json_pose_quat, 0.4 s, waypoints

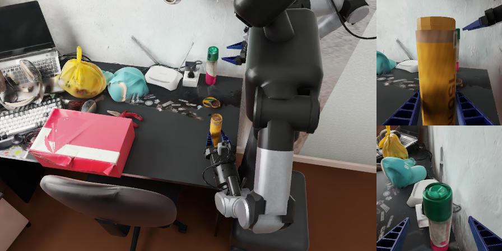R 159 -364 198, 95 -18 -26, -18 -98 0, 79. L 155 18 111, 33 -93 16, -94 -34 0, 44. Camera 138 743 1092, 10 -60 -79, -99 -17 0
{"right": {"position": [0.159, -0.364, 0.198], "rotation": [0.057, 0.790, -0.072, 0.606], "gripper": 0.079}, "left": {"position": [0.155, 0.018, 0.111], "rotation": [0.438, 0.527, -0.374, 0.624], "gripper": 0.044}}

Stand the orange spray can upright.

{"right": {"rotation": [0.057, 0.789, -0.072, 0.607]}, "left": {"position": [0.153, 0.017, 0.105], "rotation": [0.441, 0.526, -0.374, 0.623], "gripper": 0.000}}
